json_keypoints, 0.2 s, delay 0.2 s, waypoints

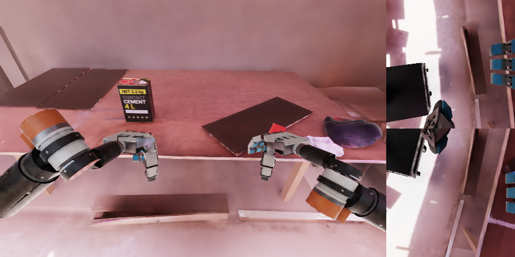R 611 -285 74, -28 0 -96, -90 35 27, 140, tips -101 -33 150, -161 -197 129, -134 -218 126, -104 -236 124. L 554 155 124, -34 1 -94, 86 40 -31, 105, tips -103 46 145, -134 170 142, -105 186 141, -74 199 139. Base. Head 0 36. Camera 123 1 615, 81 -1 -59, -1 -100 1
{"right": {"points": [645.0, -285.7, 189.0, 682.8, -313.3, 52.6, 539.2, -257.3, 95.2], "thumb": [-100.9, -33.0, 149.6], "index": [-161.3, -197.2, 129.2], "middle": [-133.8, -217.7, 125.5], "ring": [-104.5, -235.6, 123.8]}, "left": {"points": [595.6, 154.1, 236.4, 608.3, 180.3, 104.2, 500.4, 130.5, 143.2], "thumb": [-102.9, 45.7, 144.6], "index": [-134.0, 169.9, 142.3], "middle": [-105.1, 186.0, 140.9], "ring": [-74.3, 198.6, 138.8]}, "base": [0.0, 0.0, 0.000], "head": [0.001, 0.621]}

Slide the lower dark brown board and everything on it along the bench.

{"right": {"points": [650.0, -285.9, 174.0, 688.5, -313.7, 37.4, 543.5, -257.0, 80.4], "thumb": [-101.6, -33.7, 149.5], "index": [-162.2, -198.4, 128.4], "middle": [-134.6, -218.7, 124.8], "ring": [-105.4, -237.0, 122.8]}, "left": {"points": [596.6, 156.7, 235.5, 608.6, 181.8, 102.6, 500.0, 130.9, 143.7], "index": [-134.0, 169.8, 142.3], "middle": [-105.0, 185.9, 140.9], "ring": [-74.3, 198.4, 138.9]}, "base": [0.1, 0.0, 0.000]}
